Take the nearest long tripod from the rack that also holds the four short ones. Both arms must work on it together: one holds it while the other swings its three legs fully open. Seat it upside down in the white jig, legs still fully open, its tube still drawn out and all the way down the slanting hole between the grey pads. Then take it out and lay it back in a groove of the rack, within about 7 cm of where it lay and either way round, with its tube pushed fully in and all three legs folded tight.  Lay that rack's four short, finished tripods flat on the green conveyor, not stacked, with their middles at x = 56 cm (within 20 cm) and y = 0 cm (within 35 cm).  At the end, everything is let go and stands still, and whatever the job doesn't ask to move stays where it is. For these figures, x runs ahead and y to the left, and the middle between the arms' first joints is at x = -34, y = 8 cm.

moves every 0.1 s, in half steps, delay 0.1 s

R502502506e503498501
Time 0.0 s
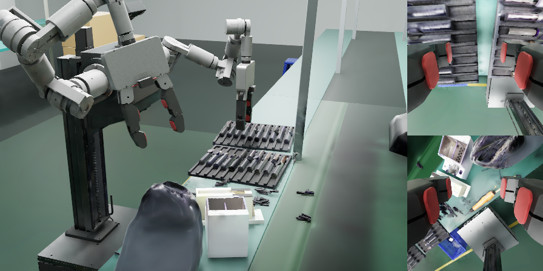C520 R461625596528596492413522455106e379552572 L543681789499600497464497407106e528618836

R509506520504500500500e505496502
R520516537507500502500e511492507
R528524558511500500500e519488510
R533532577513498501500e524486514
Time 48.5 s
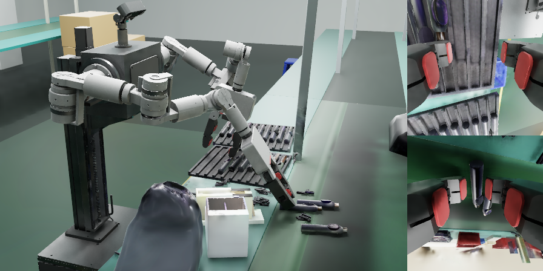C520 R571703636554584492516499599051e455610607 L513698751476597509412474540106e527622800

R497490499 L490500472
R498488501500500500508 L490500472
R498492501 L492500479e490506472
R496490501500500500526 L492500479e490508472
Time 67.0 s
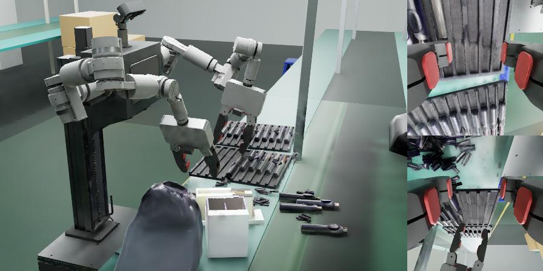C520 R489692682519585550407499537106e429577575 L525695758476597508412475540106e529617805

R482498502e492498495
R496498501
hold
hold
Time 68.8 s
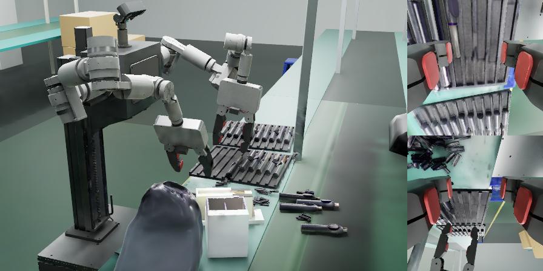C520 R485691683518584551406499534106e426576573 L525691743486599505410485541106e527615795

L499502481
L499502481
L499502475499500498500e488506474
L498502471499500496500e488508473
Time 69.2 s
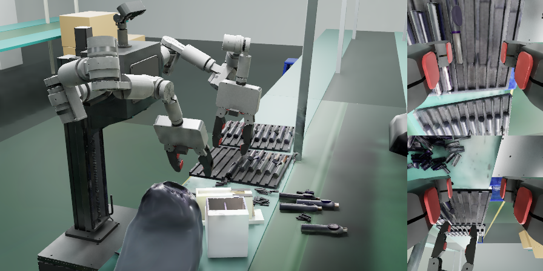C520 R485691683518584551406499534106e426576573 L524691739487599505410486540106e526615792

L498504471499500496500
L498504471499500496500
L498502471
L498502471499500496500
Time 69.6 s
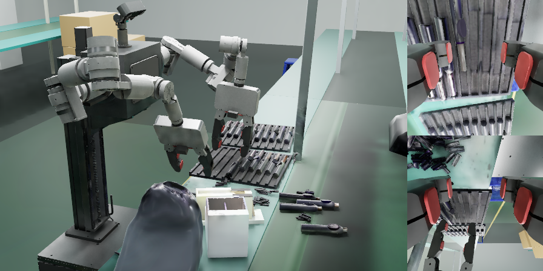C520 R485691683518584551406499534106e426576573 L524692732490599504409489541106e524615786

L499502481
L499502481
L499502475499500496500
L498502471e487506477
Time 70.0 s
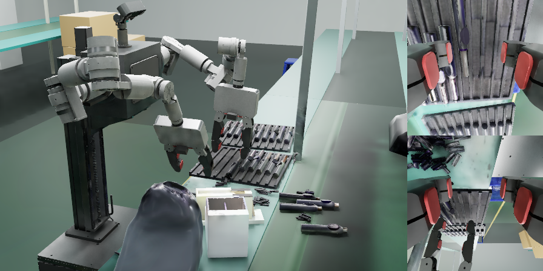C520 R485691683518584551406499534106e426576573 L524692729491600503409490541106e523615783

L498502471499498496500e487506475
L498504471
L498502471499500496500
L499502473
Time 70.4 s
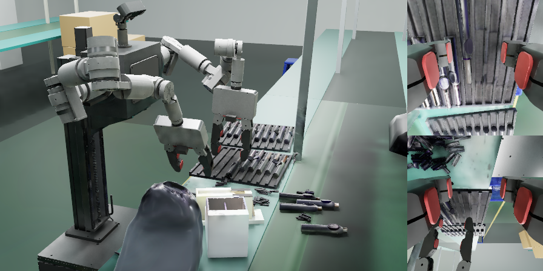C520 R485691683518584551406499534106e426576573 L523693722494600502409493540106e520615778

L499502481
L500502483499500496500
L499502481
L499502481
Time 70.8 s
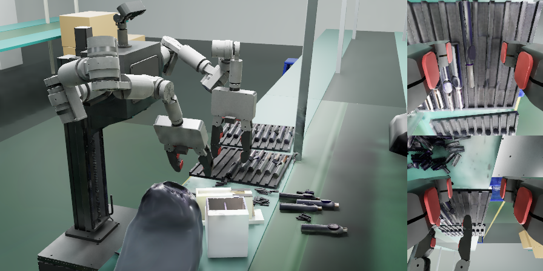C520 R485691683518584551406499534106e426576573 L523693718496600502409495541106e519614776

L498500484
L499500485499500498500e489508487
L500502487e490510489
L500502489
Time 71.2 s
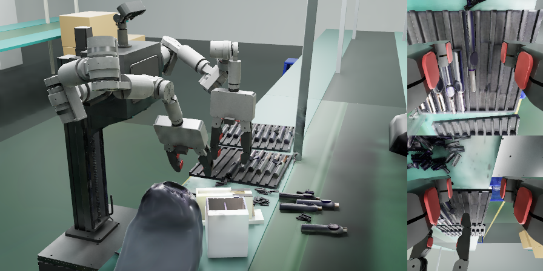C520 R485691683518584551406499534106e426576573 L523693714497600501409497541106e517614773

L500500489499500498500
L498500490
L499502492
L499502492
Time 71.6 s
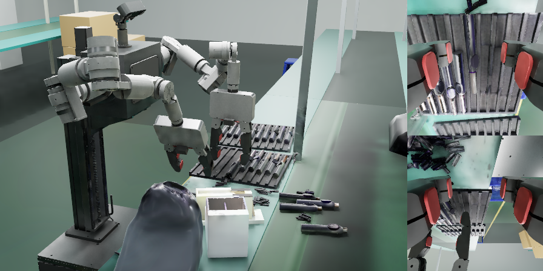C520 R485691683518584551406499534106e426576573 L522694712498600501409498541106e515614771

L502500493499500498500
L500500494
L500500494
L500500494
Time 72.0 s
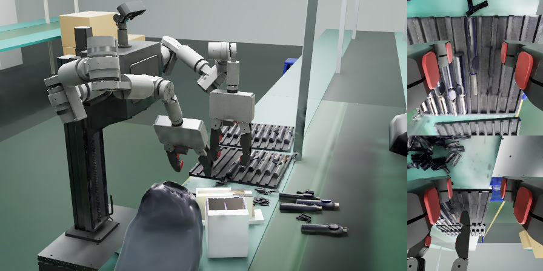C520 R485691683518584551406499534106e426576573 L522694711498600501409498541106e515613771

L500500494
L500502496
L500502496
L500500496499500498500
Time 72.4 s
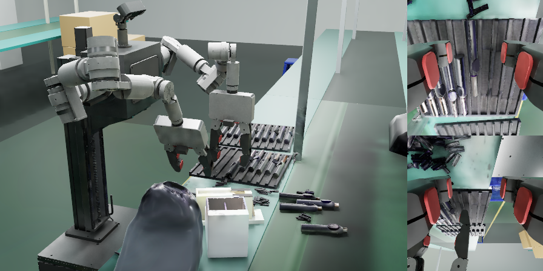C520 R485691683518584551406499534106e426576573 L522694710499600500409498541106e514613770

L500500494
L500500494
L500500494
L499500496
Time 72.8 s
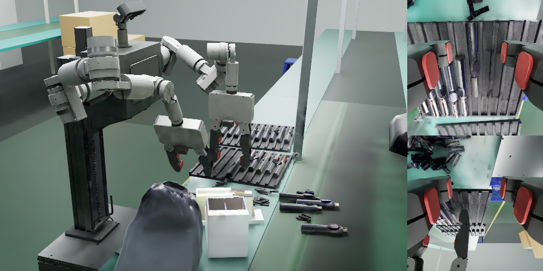C520 R485691683518584551406499534106e426576573 L522694709499600500409499541106e514613769

L500500496
hold
hold
hold
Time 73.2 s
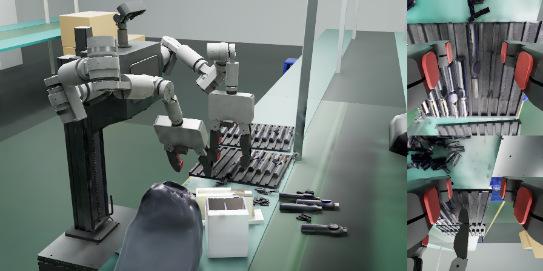C520 R485691683518584551406499534106e426576573 L522694708499600500409499541106e514613769

hold
L505510502499496498493
L510520505499492498493
L512524504500492500487
L513524506500492500487
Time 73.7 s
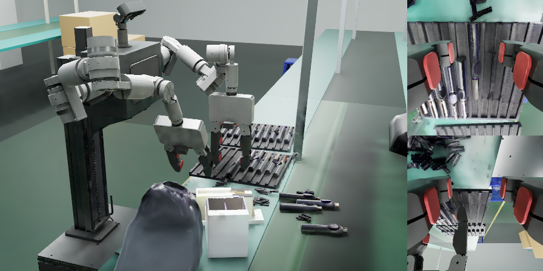C520 R485691683518584551406499534106e426576573 L523696708500600500408500539091e514614770

L508514504500496500487
L503514501500498500487
L502516499500500500496
L500518500500500500487
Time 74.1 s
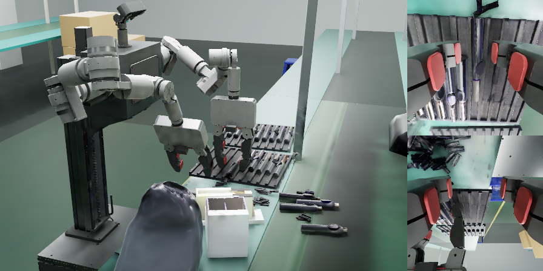C520 R485691683518584551406499534106e426576573 L525700709500600500407500536046e514617771

L500518500500500500528
L500516500500500500488
L500512500500500500517
L500510500500500500487
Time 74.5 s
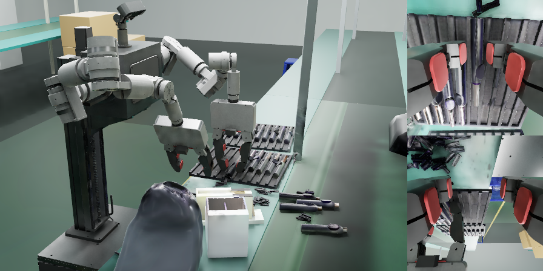C520 R485691683518584551406499534106e426576573 L525703709500600500407500536049e514618771

L500508500500500500487
L498506501501500502490
L500504500500500500492
Le495510498
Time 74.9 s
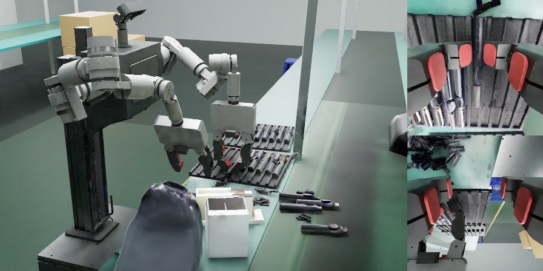C520 R485691683518584551406499534106e426576573 L525705709500600500407500536005e514619771

hold
L501504502
L500506500
L500498500
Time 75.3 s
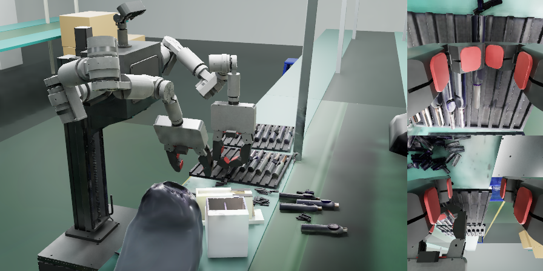C520 R485691683518584551406499534106e426576573 L525705709500600500407500536001e514620771

L500492500
L500484500
L500478500
L500478500
